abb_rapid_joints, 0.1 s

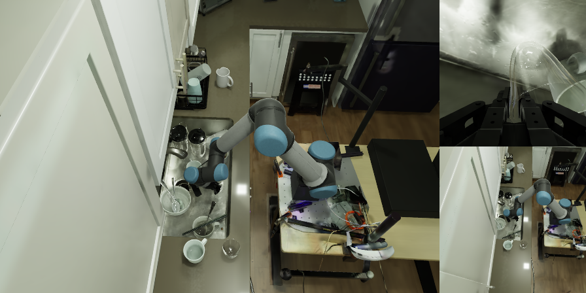R joints -182 -50 108 -123 -108 -26, 476 40 -84, -41 -29 -87, 47 -88 7, 9. Camera 425 849 1425, 3 -58 -82, -100 -5 0
MoveAbsJ [-182.2,-50.0,108.0,-123.3,-107.7,-25.6], vmax, fine, tool0;
g_MoveTo 8.9;

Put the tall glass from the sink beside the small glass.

MoveAbsJ [-182.1,-51.7,107.7,-121.4,-107.8,-26.0], vmax, fine, tool0;
g_MoveTo 0.0;
